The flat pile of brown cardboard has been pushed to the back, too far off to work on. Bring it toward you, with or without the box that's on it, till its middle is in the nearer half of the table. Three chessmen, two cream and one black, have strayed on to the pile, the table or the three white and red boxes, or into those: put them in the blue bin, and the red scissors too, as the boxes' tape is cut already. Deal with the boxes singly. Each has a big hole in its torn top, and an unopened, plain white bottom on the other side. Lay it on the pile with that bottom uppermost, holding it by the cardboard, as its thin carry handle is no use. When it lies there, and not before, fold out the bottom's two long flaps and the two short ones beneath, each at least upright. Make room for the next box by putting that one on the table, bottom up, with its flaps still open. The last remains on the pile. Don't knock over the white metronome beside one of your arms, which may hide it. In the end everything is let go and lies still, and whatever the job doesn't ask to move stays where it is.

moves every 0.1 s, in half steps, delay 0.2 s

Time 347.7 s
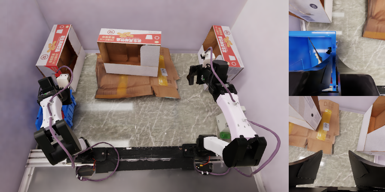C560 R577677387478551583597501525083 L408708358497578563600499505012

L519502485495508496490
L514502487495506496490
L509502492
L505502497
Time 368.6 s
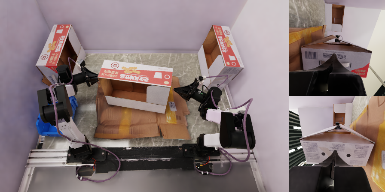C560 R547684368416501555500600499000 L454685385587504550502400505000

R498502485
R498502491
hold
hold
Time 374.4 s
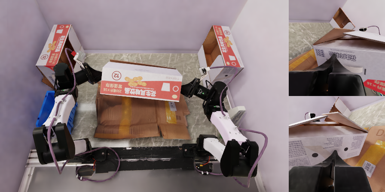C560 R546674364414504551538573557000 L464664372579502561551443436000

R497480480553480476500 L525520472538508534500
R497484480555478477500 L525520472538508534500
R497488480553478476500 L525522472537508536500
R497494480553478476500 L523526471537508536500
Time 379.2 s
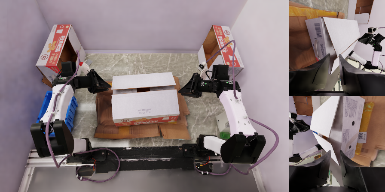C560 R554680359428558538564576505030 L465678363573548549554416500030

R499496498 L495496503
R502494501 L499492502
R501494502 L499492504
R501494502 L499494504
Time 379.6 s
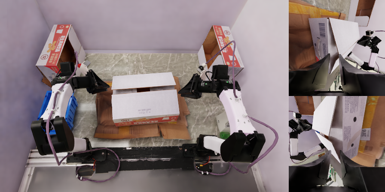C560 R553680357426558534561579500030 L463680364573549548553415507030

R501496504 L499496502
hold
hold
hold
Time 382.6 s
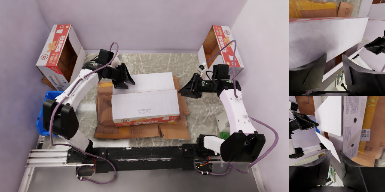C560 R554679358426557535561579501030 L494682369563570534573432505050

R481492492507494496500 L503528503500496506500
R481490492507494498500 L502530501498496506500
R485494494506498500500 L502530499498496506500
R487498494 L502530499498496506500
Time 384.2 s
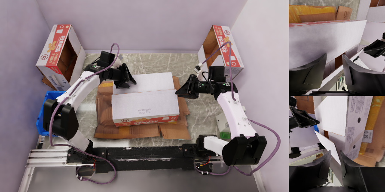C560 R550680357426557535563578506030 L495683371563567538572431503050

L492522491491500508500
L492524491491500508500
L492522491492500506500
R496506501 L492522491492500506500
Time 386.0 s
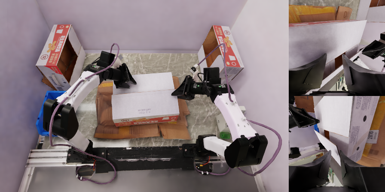C560 R545681356426557534562578506030 L495683371563567538572431503050

R497472497 L493524489491500508500
R497480497 L493524489491500508500
R497480497 L493524489491500508500
R497480497 L493524489491500508500
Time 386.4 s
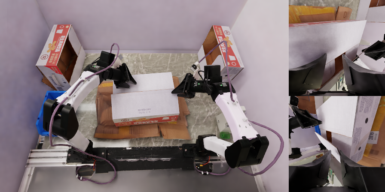C560 R545678357426557536563577506030 L495683371564567538572430502050

R497480497 L493524489491500508500
R499482498 L493524489491500508500
R499488498 L493524489491500508500
R499496498 L493524489491500508500
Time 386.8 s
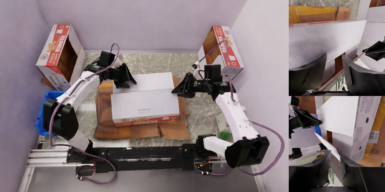C560 R545677357426558536563577506030 L495683371563567538572431502050

L493524489491500508500
L491524489491500508500
L493524489491500508500
L493524489491500508500
R502510501502502515510 L493524489491500508500
R506518500504506528510 L493524489491500508500
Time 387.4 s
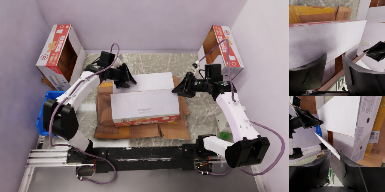C560 R545676357426557536563577506030 L495683371563567538572431502050

R492524500502506542508 L491524489491500508500
R478518504500504548500 L490522491492500506500
R474484503504500537511 L491524489492500506500
R481456501508500523511 L490524491492500506500
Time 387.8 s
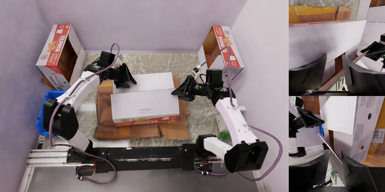C560 R544679354421549537554584502039 L495683371563567538572431502050

R489430488511500512540 L490524491492500506500
R491418474510500507534 L490524491489500507500
R493408460505500510525 L490524491489500507500
R492414448499500512500 L491524489489500507500
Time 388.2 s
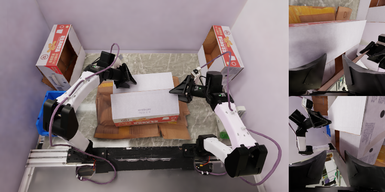C560 R541674354416539538543590503070 L495683371563567539572431502050

R496434436493500510500 L491524489489500507500
R498452435492500506500 L491524489489500507500
R500468442491500503500 L490524491489500507500
R501486461491500502500 L490524491489500507500
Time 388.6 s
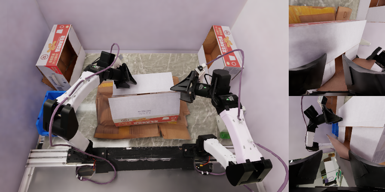C560 R540660346414533539538592508083 L495683371563567539572431502050

R503496470492502500500 L491524489489500507500
R503504476492502498500 L490524491489500507500
R503504476494502498500 L490524491489500507500
R504502478 L490524491489500507500
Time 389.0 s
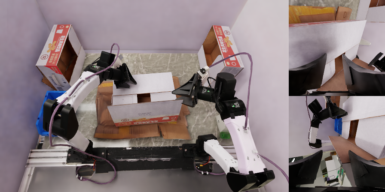C560 R540655339413531538537593507083 L496683371563567539572431502050

R504504487497504497500 L490524491489500507500
R505504491495504496500 L490524491489500507500
R504506493497504497500 L490524491489500507500
R507506492497506497500 L490524491489500507500
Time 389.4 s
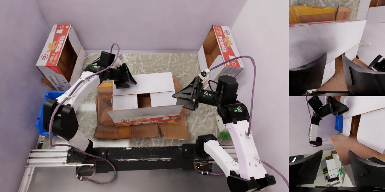C560 R540654334412531537536593507083 L496683371563567539572431502050

R505508491497506497500 L490524491489500507500
R504510499497506495500 L490524491489500507500
R503512505497506495500 L490524491489500507500
R505512512497506495500 L490524491489500507500
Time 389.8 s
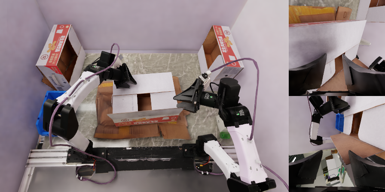C560 R540653331412530537535593507083 L496683371563567539572431502050

R504512514497506495500 L490524491489500507500
R504512514497506495500 L490522491491500508500
R504512514497506495500 L490522491492500506500
R504510514499506498500 L492522491492500506500
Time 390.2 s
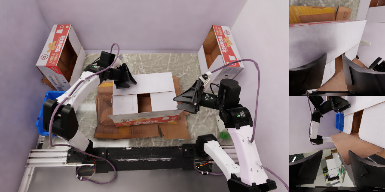C560 R540653330412531537535593507083 L496683371563567539572431502050

R502508513 L490524491489500507500
R501506511 L490524491489500507500
R500504506 L490522491489500507500
R500504506 L490522491492500506500
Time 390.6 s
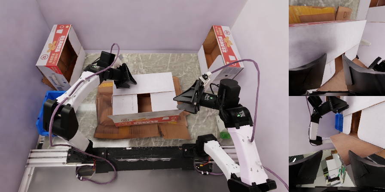C560 R540654331413532538537593505083 L496683371563567539572431502050

R501502504 L492522491492500506500
L492522491492500506500
L490524491489500507500
R507474525 L485486487489500507500
R513448548 L480450484489500507500
R502442528504488495467 L454452480497496497480
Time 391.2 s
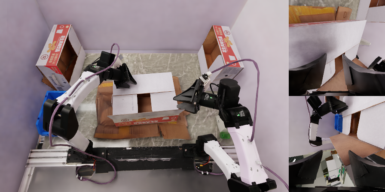C560 R540654332414533539537593505083 L496683371563567539572431502050

R485452487507474492467 L431458480509492484480
R477474450507468490475 L432460484518492476485
R473486423507464490500 L427456485527492466500
R471488421510464488500 L436454491532496463500
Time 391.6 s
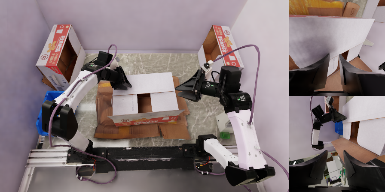C560 R541649341415536538540592504051 L488685367559573535575434511031

R470494424508466488500 L439460495534498462500
R470496426508468486500 L431462494536498463500
R472498431508472486500 L429468494537498465500
R476496439508474486500 L431472492535500467500
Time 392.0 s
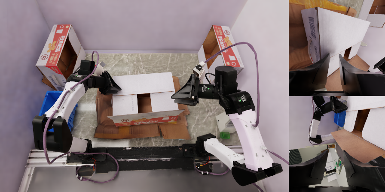C560 R535647330411538523542590515050 L476686363564563544565425515030

R472498433509470484500 L455470497532502478500
R469498428512468481500 L486454504530510482500
R477500445550456479500 L506438508533514487500
R493500469589450482500 L508438509531512488500
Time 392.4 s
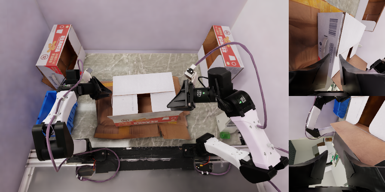C560 R530647320410543510544586525050 L465690361566555551555418517030

R508498494620444488500 L506442508528510490500
R514500502638438491500 L506444508526510491500
R515498500647432489500 L505448506523508492500
R513496504651430490500 L503460505516506494500
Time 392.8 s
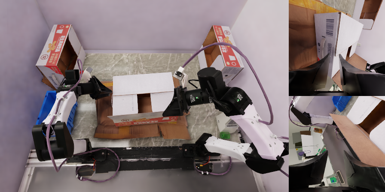C560 R526648315413548503539567563050 L466688361569551552554416511030

R515490506652428493500 L500472506510504495500
R516486509654428493500 L500482506505502497500
R517506520616448497500 L500488506
R515530527577470500500 L499494504
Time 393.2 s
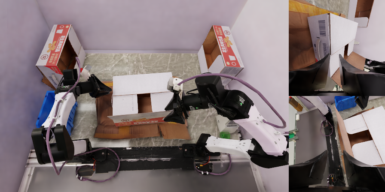C560 R526649314414550504510510599050 L466683361572545553551414503030

R513552535542488500500
R506550531522494502500 L500506500
R500532523515494506500 L500508500
R495510509510492509500 L500508500
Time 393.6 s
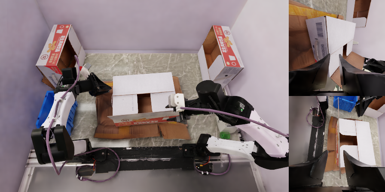C560 R528656318415552508493474596050 L466681362572543554551414501030

R496502501508490509500 L500508500
R495500496508490509500 L500508500
R497506497506492508500 L501506498
R499510498504492507500 L501504498
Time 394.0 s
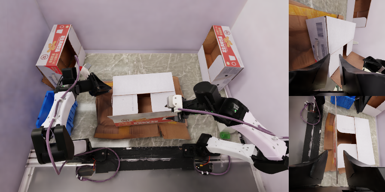C560 R528660321415551510494471595050 L466681362572543554551414501030

R499506498504492507500 L501504498
R498504499504492507500
R497504497502492507500
R497502495503492505500
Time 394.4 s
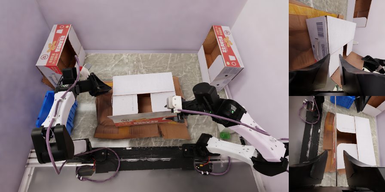C560 R528664322415551510493470595050 L466682362572543553551414502030

R498494491502492507500
R499490489502492507500
R498490491503494505460
R498492491503494505460
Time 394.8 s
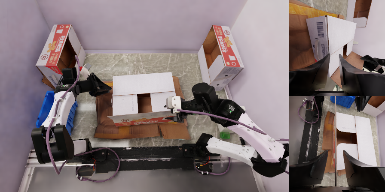C560 R528665323414551510493470595050 L466682362572544553551414502030

R498492491503494505460
R498494491503494505488
R500494492501496502495
R500496494
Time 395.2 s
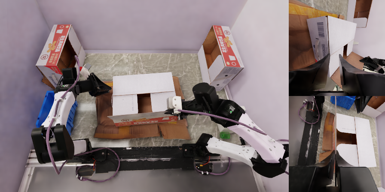C560 R528665322414550509492469595004 L466682362572544554551414502030

R497496495
R499496496
R499496498
R499496498
R499496498
R499496498
R499496498
R499496498
R499496498
R499496498
R499496498
R499496498
R499496498
R501496498
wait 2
L506508500
L511514499
L515518500502500501500
L516518501
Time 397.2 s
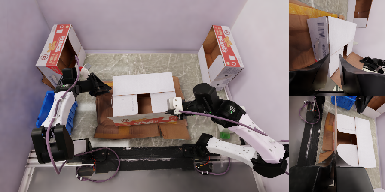C560 R528665322413549509492469595002 L466682362572544554551414503030

L516514503
L513512506506498502500
L515512506506498502500
L511508505506498502500
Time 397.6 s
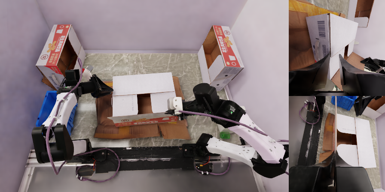C560 R528664322413549508491469595002 L468685362572545553551414504030

L507502504506500502500
L503498505506500502500
L501498502506500502500
L501498502
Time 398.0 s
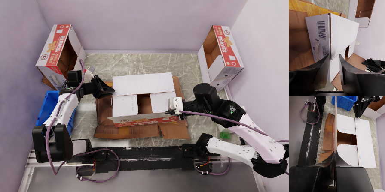C560 R528664322413549508491469595002 L469687362572545553551414504030

L501498502
hold
hold
hold
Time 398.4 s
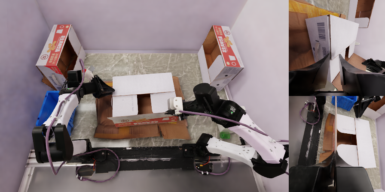C560 R528664322413549508491469595002 L469686363572544554551414503030

hold
hold
hold
L506506500
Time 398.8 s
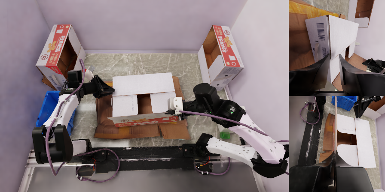C560 R528664322413549508491469595002 L469686363571544554551414502030

L512510501
L516514503
L518516503
L514516502
R497502503 L511516499
R497502503 L511510497494500500500
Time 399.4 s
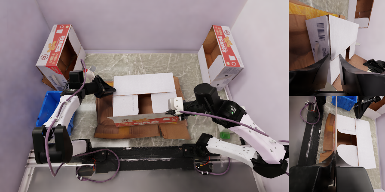C560 R528664321413549508491469595002 L471687363571543556552414500030

R497502503 L514504496494502500500
R497502503 L514498494494502500500
R497502503 L516492494494502498500
R497500503 L519482493492504498500
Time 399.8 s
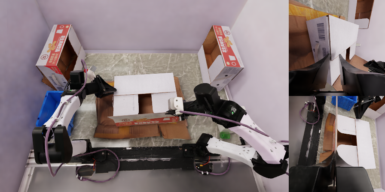C560 R528664321413549508491469595002 L471687364570543557552415500030

L519472493493504496500
L519464491493506496500
L519456491493506494500
L517460491495506494500
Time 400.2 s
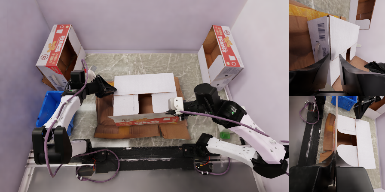C560 R528664321413549508492469595002 L472687364569545557554416502030

L510466495497504495500
L507470498500504494500
L506470500502504494500
L506470502504504495500
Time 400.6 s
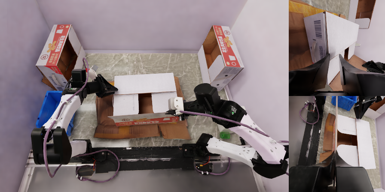C560 R528664321413549508492469595002 L473685363570546555553415504030

L506470502504504495500
L506472502503504497500
L506478500503504497500
L505488497
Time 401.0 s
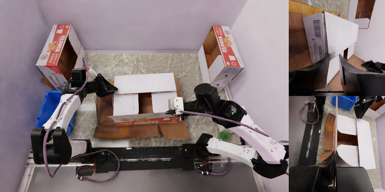C560 R528664321413548508492469595002 L474684363570546555553415504030

L503498497
L503500497
hold
hold
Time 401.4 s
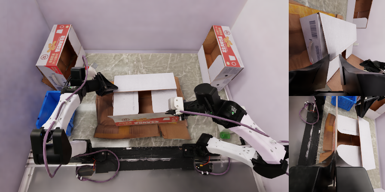C560 R528664321413548509492469595002 L474681363571544555552415502030

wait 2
L498514499505496485510
L496524501509490469510
L510526501509492457518
L520518510508492452511
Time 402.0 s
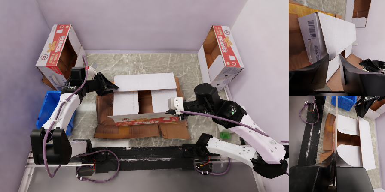C560 R528664321413548509492469595002 L475681362573542554549413501036

L514474525512488466508
L502456528509482482500
L493436529508478494500
L487428530508474502500
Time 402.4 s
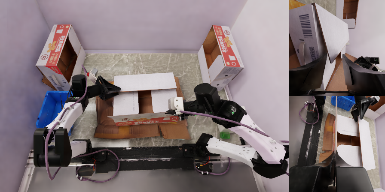C560 R528663322413548509492468594002 L477682362578525557531405500050

L483414543510468501534
L483412551507466498533
L482416568502466492524
R502504499 L480418584501464490500
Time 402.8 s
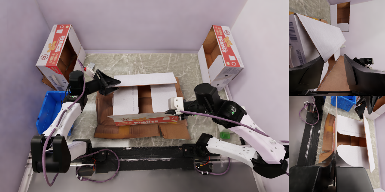C560 R528663322413548509492468594002 L478670364575519563528404495070

R502504499 L477434598500468492500
R502504499 L477460600497472495500
R501504496 L477478593496476499500
R501504496 L477492570498480499500
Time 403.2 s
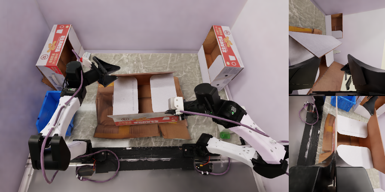C560 R528663322412548509492468594002 L477656373570514570524403495083

R501504496 L477496562499482502500
R502504499 L477502558499484502500
R502504499 L477502562501484502500
R502504499 L476506560499484502500
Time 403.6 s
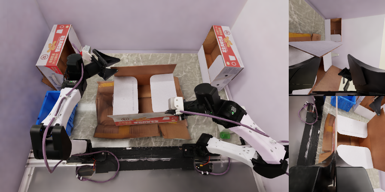C560 R528663322412548509492467594002 L477653380568514572523403497083

R501504498 L477506550501484502500
R501504498 L478504548501484502500
R501504498 L476504547503484503500
R502504499 L475504549503484503500
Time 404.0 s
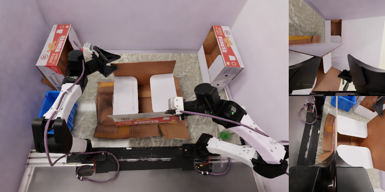C560 R528663322412548509492467594002 L477653384568515572523403498083

R501504498 L475506551503484503500
R501504498 L476506545503484503500
R501504498 L475504541503484503500
R502504499 L475504534503484503500
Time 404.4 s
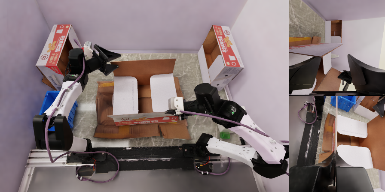C560 R528663322412548509492467594002 L477653387568515572523403499083

R502504499 L474502532505484504500
R501504498 L474504532503484503500
R501504498 L474504532503484503500
R501504498 L476504531503486503500
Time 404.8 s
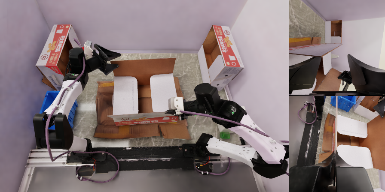C560 R528663322412548509492467594002 L477653388568515572523403499083

L481502523503488503500
L488500513504494501500
L494498505
hold
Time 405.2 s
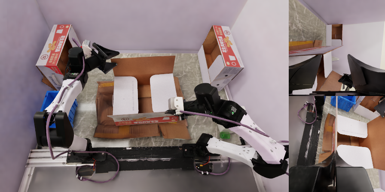C560 R528663322412548509492467594002 L475654391564515575524403499083

hold
L503504497
L503504497
L503504497
